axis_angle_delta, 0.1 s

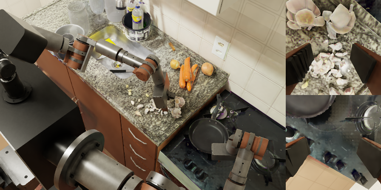R 457 -454 203, 27 0 -96, 62 -77 17, 72. L 487 -82 179, 14 -21 -97, -81 -58 1, 55. Camera -138 -552 1285, 42 42 -80, 71 -71 0

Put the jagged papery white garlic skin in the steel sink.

right position: 0.0 0.0 0.0; rotation: 0.13 -0.99 -0.05 0.1
left position: -0.6 -1.0 0.2; rotation: -0.16 -0.08 -0.98 1.0
